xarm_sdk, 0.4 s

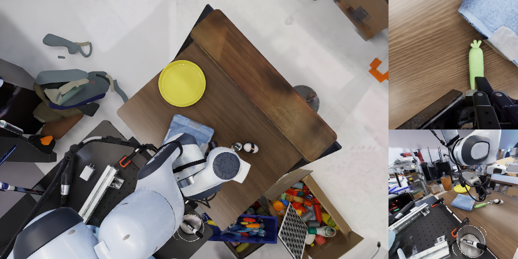R 531 -75 82, 0 0 -100, 40 92 0, 0. Camera 506 16 1145, 3 4 -100, 74 -67 0
arm.set_servo_cartesian([531.4, -75.5, 82.3, 179.8, -0.1, 156.3])
arm.set_gripper_position(1)

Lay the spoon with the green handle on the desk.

arm.set_servo_cartesian([544.9, -77.1, 45.0, 179.9, -0.2, 158.7])
arm.set_gripper_position(473)
